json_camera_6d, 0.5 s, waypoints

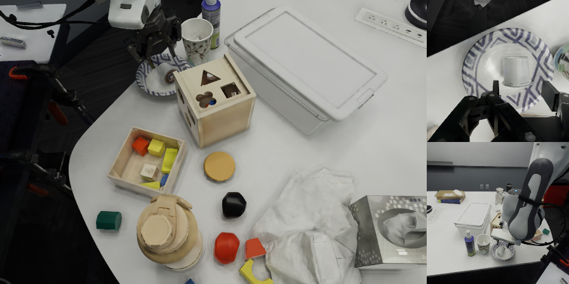R -132 -215 702, 8 42 90, 83 -53 17, 59. Camera 612, 0 -46 -89
{"arm": {"position": [-0.132, -0.215, 0.702], "rotation": [-0.550, -0.737, 0.393, 0.832, -0.528, 0.174], "gripper": 0.059}}

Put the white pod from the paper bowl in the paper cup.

{"arm": {"position": [-0.135, -0.215, 0.702], "rotation": [-0.549, -0.740, 0.387, 0.832, -0.526, 0.174], "gripper": 0.059}}
